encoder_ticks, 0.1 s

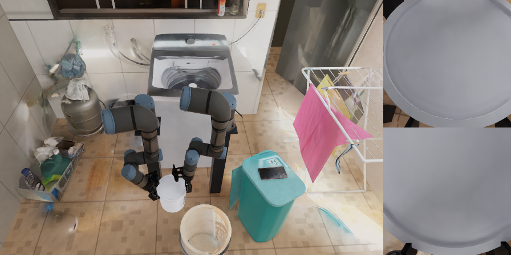R joints -285 -138 -136 7 84 64, -341 11 637, -1 12 -99, 98 18 1, 88. L joints 102 -144 -136 10 118 -88, -374 180 635, 9 -46 -89, -98 -18 -1, 88. Camera -1206 22 2107, 68 -3 -73, -3 -100 1
-1198,480,495,2128,3000,2772,88,3207,415,504,2157,3387,1041,88

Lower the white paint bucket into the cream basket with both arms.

-1171,492,503,2108,2998,2799,88,3236,428,517,2148,3379,1073,87
